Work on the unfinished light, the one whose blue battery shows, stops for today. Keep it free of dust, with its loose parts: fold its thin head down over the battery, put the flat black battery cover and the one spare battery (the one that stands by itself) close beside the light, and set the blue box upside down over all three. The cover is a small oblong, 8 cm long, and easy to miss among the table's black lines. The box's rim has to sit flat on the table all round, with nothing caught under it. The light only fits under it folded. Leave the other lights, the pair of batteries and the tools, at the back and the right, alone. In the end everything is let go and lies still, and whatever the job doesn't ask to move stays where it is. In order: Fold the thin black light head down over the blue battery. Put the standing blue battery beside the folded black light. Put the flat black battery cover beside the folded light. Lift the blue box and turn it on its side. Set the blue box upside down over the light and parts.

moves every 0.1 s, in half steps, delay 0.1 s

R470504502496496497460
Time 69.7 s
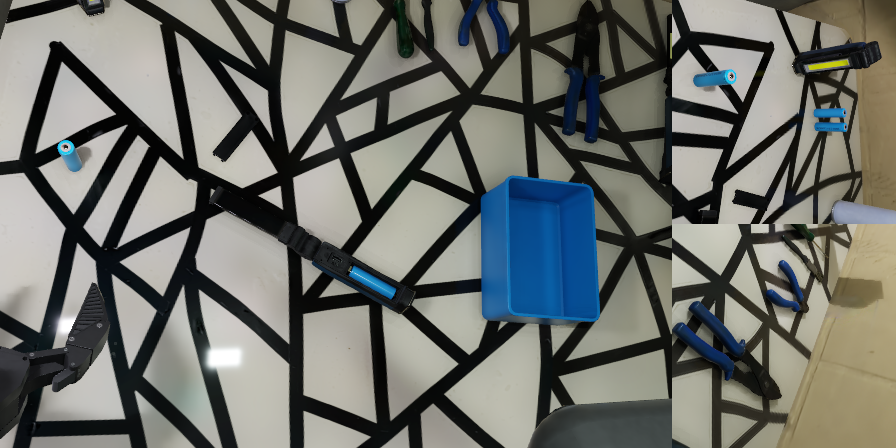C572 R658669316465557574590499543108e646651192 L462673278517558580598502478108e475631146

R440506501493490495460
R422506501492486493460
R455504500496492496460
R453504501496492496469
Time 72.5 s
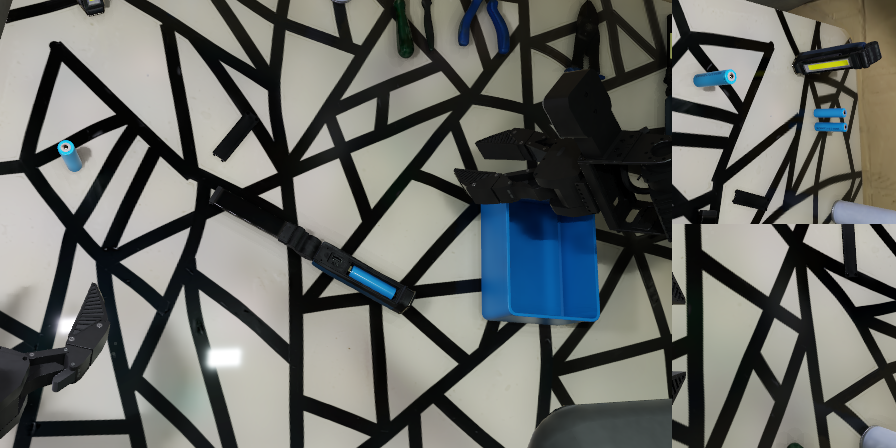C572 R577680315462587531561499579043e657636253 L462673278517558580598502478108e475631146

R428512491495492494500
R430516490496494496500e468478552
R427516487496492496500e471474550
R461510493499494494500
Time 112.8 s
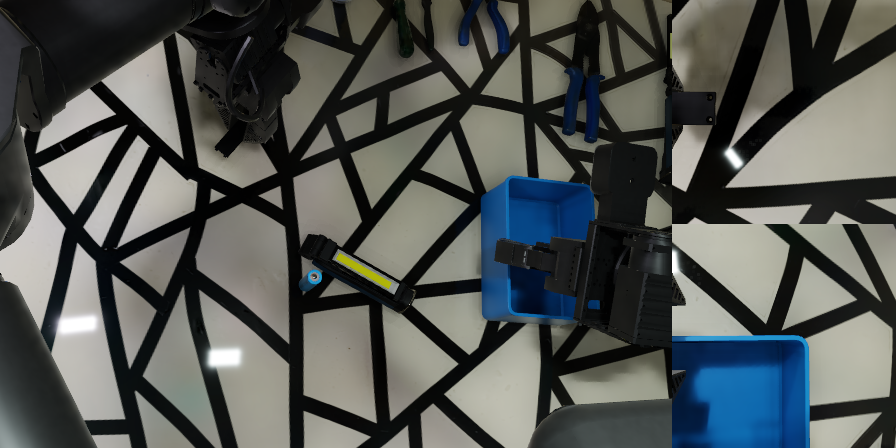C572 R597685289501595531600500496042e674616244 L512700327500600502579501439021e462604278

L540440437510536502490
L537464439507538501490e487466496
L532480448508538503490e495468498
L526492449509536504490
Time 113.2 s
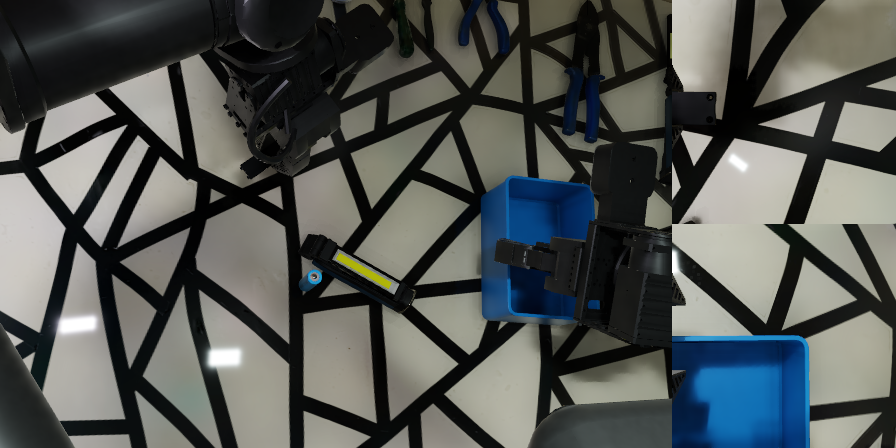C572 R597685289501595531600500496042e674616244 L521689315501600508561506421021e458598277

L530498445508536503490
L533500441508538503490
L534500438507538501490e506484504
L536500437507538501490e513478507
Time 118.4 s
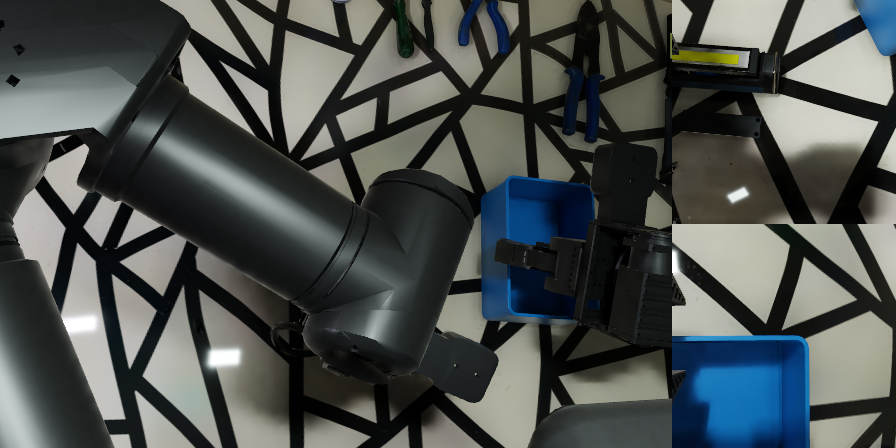C572 R597685289501595531600500496042e674616244 L543687269520596521464527411068e466590280

L441482516487488491500
L438482520487488488500
L437484518488486490500
L438484515487486491500
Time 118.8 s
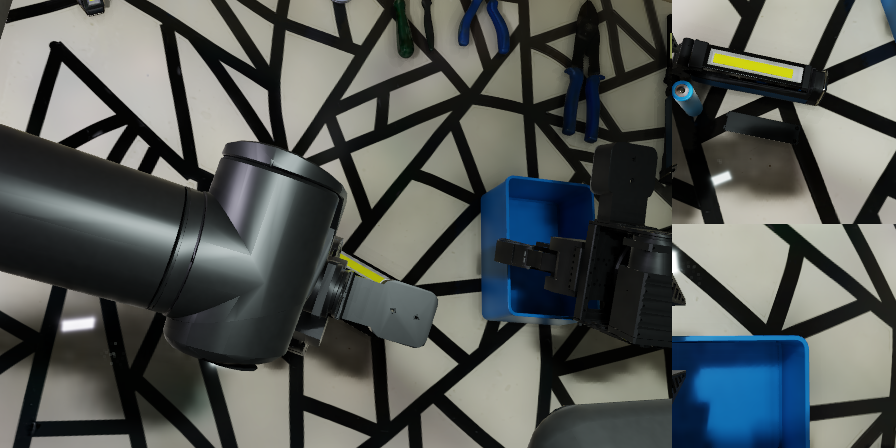C572 R597685289501595531600500496042e674616244 L531683273526596514474521406070e442586265

L436482521486488489500
L439484521487488488500e429518403
L437484522488486490500e442526406
L439484521486486489500
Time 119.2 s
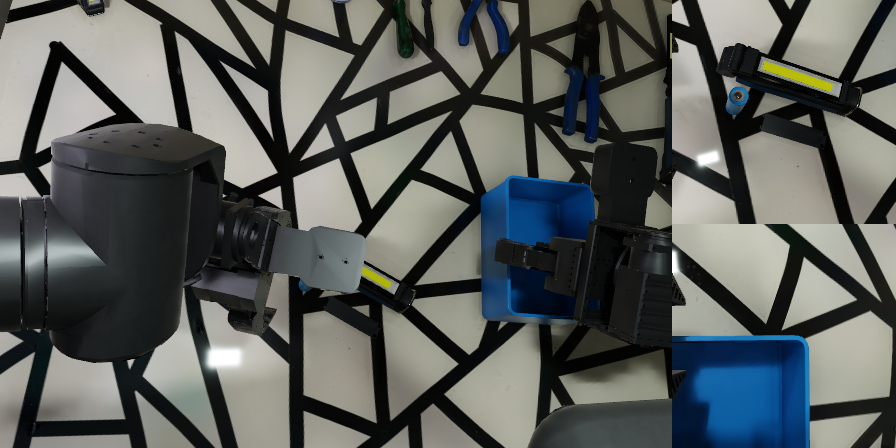C572 R597685289501595531600500496042e674616244 L518679277533594507483513402070e426588246

L445484523488486490500
L464492518495490494500
L473492513495494494500
L471492510493494495500
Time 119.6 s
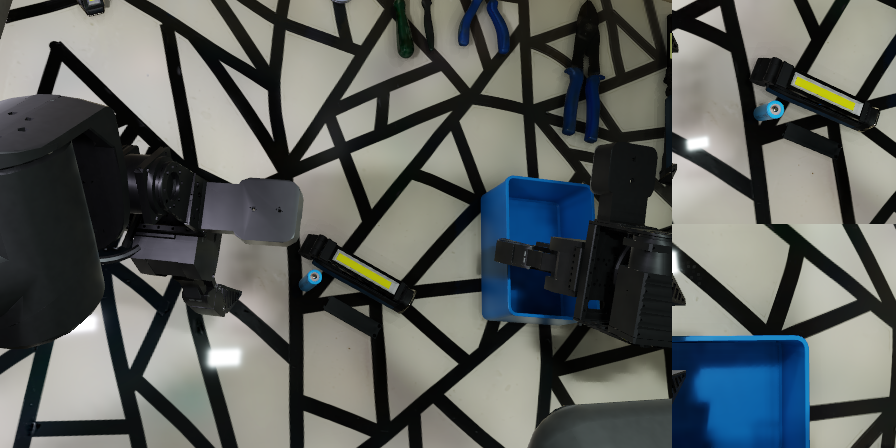C572 R597685289501595531600500496042e674616244 L509677281538593503491506401070e420591233

L470492515496492496500
L477494512496494496500
L482496509496496497500
L486496507496496497500
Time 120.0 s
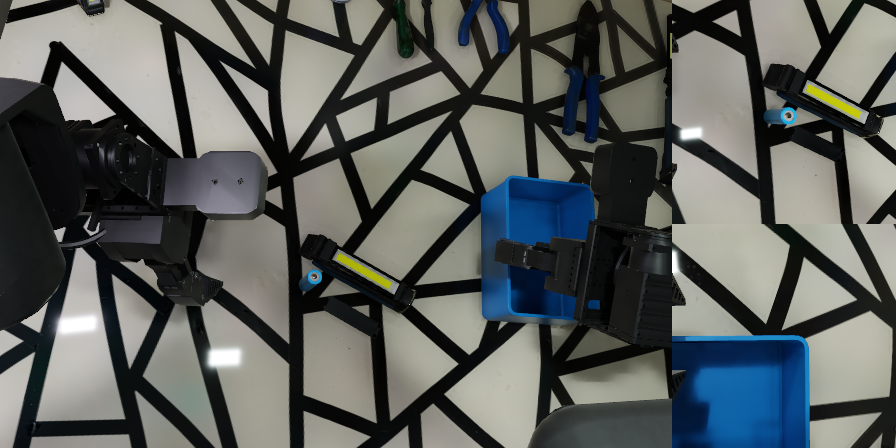C572 R597685289501595531600500496042e674616244 L504675283541591500495503400070e419593228

L487496506
L489498505
L490498503499498498500
L490498503
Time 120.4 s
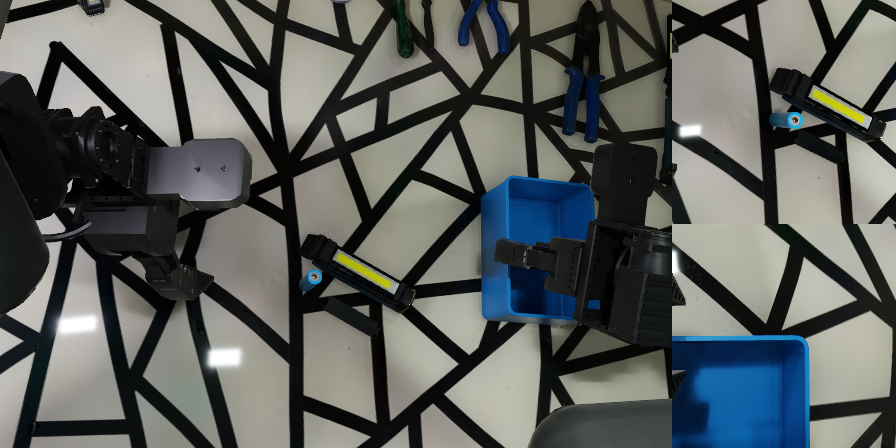C572 R597685289501595531600500496042e674616244 L501675284542591500497501400070e418594226

L489498505498498496500
L493498504
L495500503
hold
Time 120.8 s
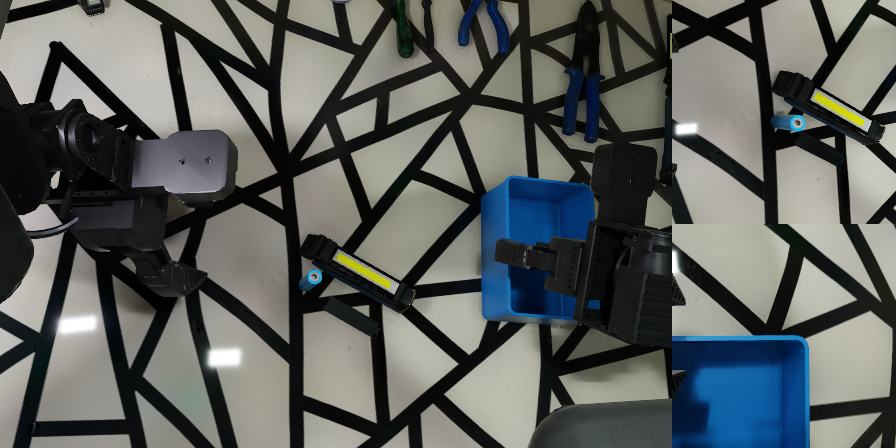C572 R597685289501595531600500496042e674616244 L500674284543590499498500400070e418595225

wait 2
R503528510
R503552519
R504542507
R500532504
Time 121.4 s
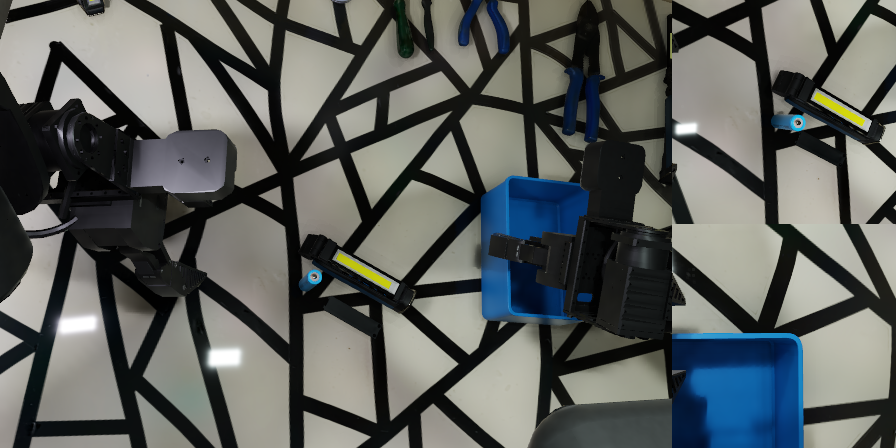C572 R597691292501595532600500496042e674618244 L500674284543590499498500400070e418595225

R500536509
R499540507
R500534504
R499524503
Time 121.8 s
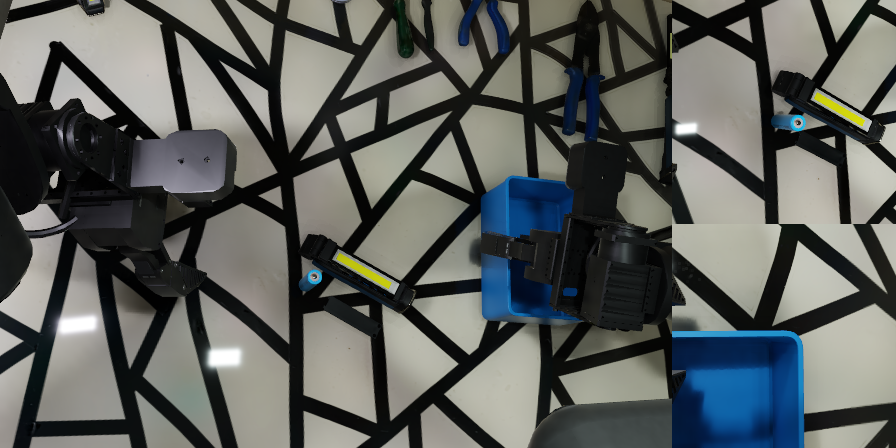C572 R597697294501595532600500496042e673620244 L500674284543590499498500400070e418595225

R500512500500500500460
R496506497500500500460
R496504496500500500468
R498502496500500500487
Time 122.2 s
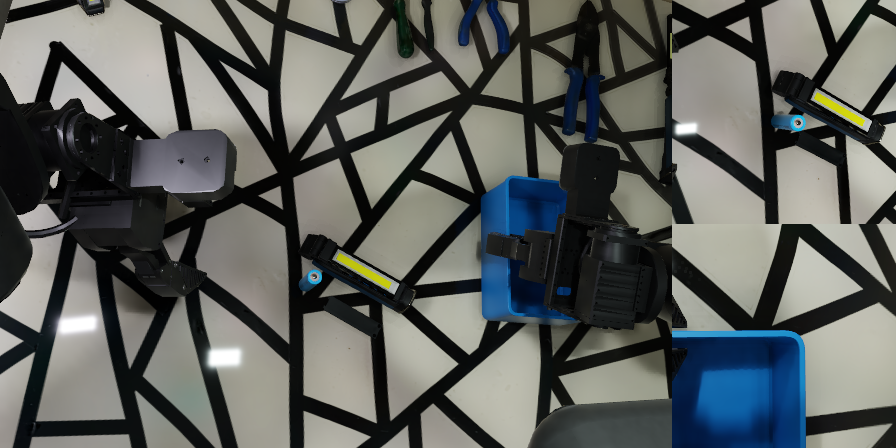C572 R597699295501595532600500496008e672621244 L500674284543590499498500400070e418595225

hold
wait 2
R499482498
R499462498
R499466507
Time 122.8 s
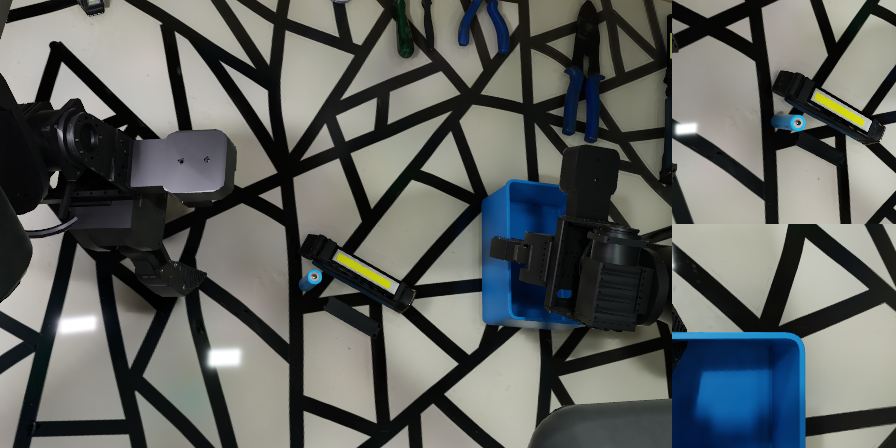C572 R597698293502595531600500495003e672621244 L500674284543590499498500400070e418595225

R500484509
R502494504
R502496504
R500496504
R500496504
R500496504
hold
